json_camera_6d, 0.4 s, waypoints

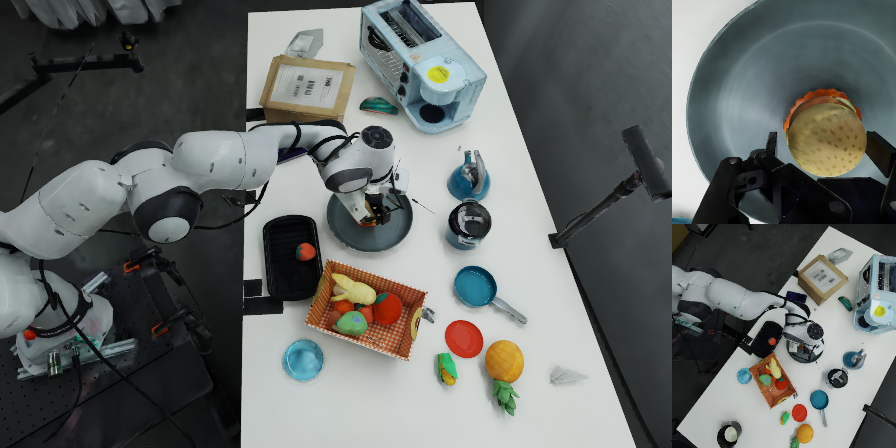R 97 -35 1238, 3 45 89, -55 -74 39, 84. Camera 1122, 1 -46 -89
{"arm": {"position": [0.097, -0.035, 1.238], "rotation": [-0.832, 0.505, -0.230, -0.555, -0.738, 0.385], "gripper": 0.084}}

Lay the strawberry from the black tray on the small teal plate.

{"arm": {"position": [0.078, -0.068, 1.154], "rotation": [-0.832, 0.504, -0.231, -0.554, -0.739, 0.384], "gripper": 0.085}}
